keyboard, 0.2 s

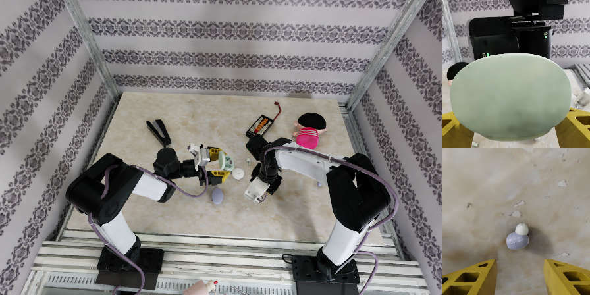R 157 791 374, -1 100 1, -81 -1 59, 35. L 17 649 387, 99 -4 12, 12 2 -99, 58. Camera 837, 0 82 57, 100 -1 0

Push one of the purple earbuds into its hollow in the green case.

R> x1 L> x7
